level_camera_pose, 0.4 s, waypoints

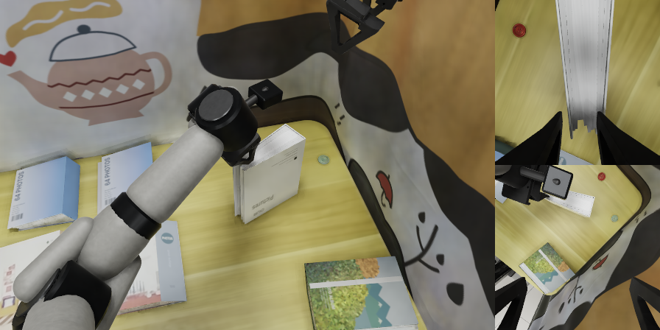R 141 327 489, -20 97 13, 55 0 83, 89. L -8 590 495, 30 92 24, 61 0 -79, 30. Camera 791, 0 78 62, 100 0 0
R535582372480597513555500583089 L498647374530592524561500421030

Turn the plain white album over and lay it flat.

R535582372480597514555500583090 L500646373530593523561500421052
